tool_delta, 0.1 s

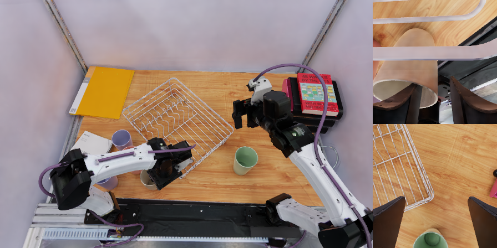R 202 692 468, -29 49 82, 94 0 33, 84. L -117 883 273, -3 100 3, 60 5 -80, 33. Camera 974, -1 86 52, 100 1 0

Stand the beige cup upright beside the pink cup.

R500500500500500500501 L503499498500502501501
